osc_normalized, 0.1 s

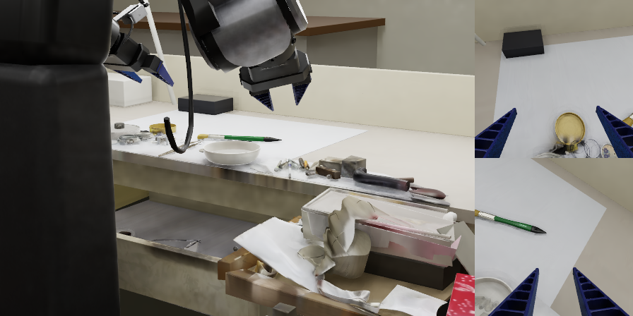R 403 -141 97, 69 31 -66, 57 -79 22, 44. L 440 212 109, 81 -13 -57, -14 -99 2, 103. Camera -790 -913 335, 78 58 -23, 59 -81 -1

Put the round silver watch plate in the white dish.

[-0.019, 0.052, -0.007, -0.064, 0.054, 0.068, 0.16, 0.000, 0.000, 0.000, 0.000, 0.000, 0.000, -1.00]
